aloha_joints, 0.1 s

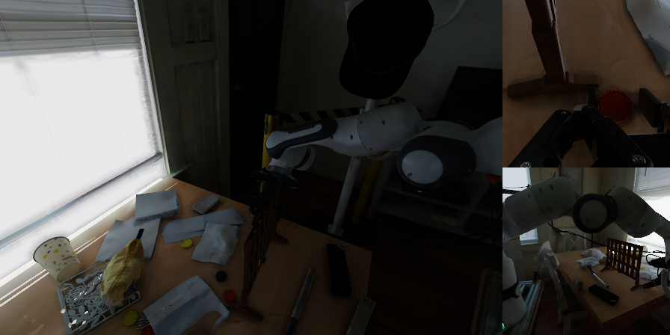R joints -4 67 -1 -60 42 101 49, 692 110 13, -23 68 -70, 95 32 0, 48. Camera 288 590 642, 59 -61 -53, -71 -70 3
[-0.073, 1.162, -0.018, -1.047, 0.732, 1.760, 0.863, 0.54]

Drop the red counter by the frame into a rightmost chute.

[-0.068, 1.171, -0.022, -1.038, 0.724, 1.761, 0.863, 0.08]
